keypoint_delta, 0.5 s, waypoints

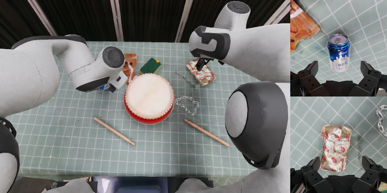R 294 733 456, 1 100 0, -77 1 -64, 85. L -203 744 383, -34 91 25, -58 0 -82, 85. Camera 854, 1 93 36, 100 -1 0

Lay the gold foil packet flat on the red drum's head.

R508525524504501492491500510 L500505503502501498500501499
